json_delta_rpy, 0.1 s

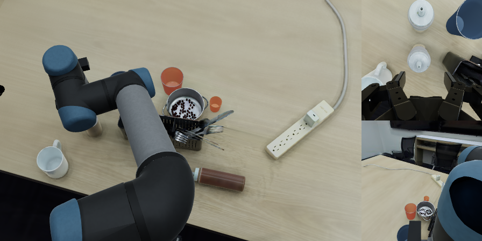R 355 517 184, 3 -3 -100, 63 -78 4, 64. Camera -26 52 1360, 36 17 -92, 42 -91 0

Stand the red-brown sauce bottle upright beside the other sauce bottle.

{"arm": {"position": {"x": -11.6, "y": -28.6, "z": -8.0}, "rotation": {"roll": -2.7, "pitch": -1.4, "yaw": 4.8}}}
